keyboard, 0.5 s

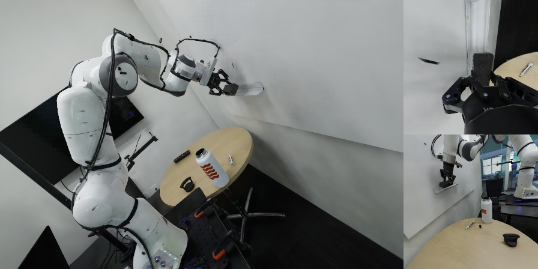R -1 269 1033, 49 86 14, -79 51 -34, 48. Camera 654, -23 36 90, 84 54 0

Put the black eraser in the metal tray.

> d4 f8 w1 x40
